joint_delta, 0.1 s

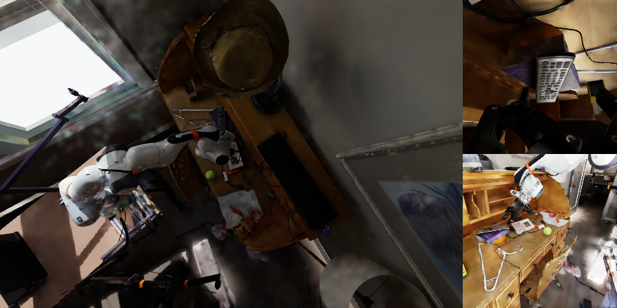R joints -11 51 -11 -78 67 123 -110, 776 -116 132, 42 56 -71, -78 62 2, 84. Camera 595 -426 1302, 10 12 -99, 74 -67 0

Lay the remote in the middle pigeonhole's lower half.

R509535506532508531502500
